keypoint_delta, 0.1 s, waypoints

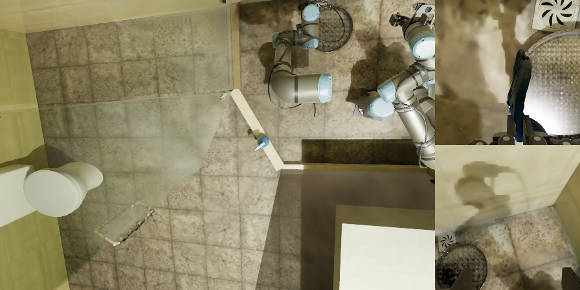R 413 1384 272, 9 87 49, 98 2 -20, 88. L 31 1796 328, -1 100 0, 98 0 22, 9. Camera 2000, -27 94 -21, 96 27 0

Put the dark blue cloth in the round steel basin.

L529514506491501496508501506
